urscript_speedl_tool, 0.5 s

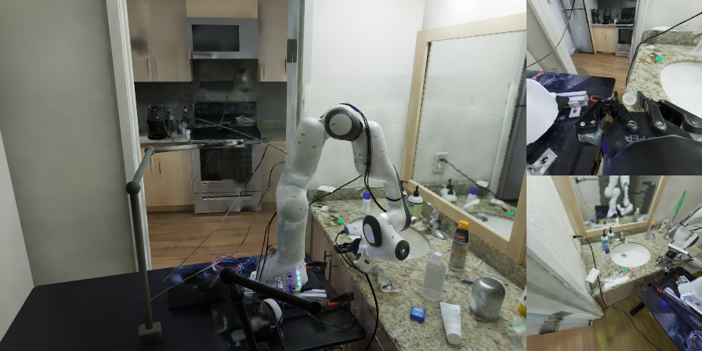R 328 725 1316, -40 41 82, 90 3 42, 47. Camera 744, 0 30 95, 100 0 0

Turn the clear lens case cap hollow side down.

speedl(in_tool([0.000, 0.001, 0.002, 0.00, 0.00, 0.00]), a=5)
rq_move(118)
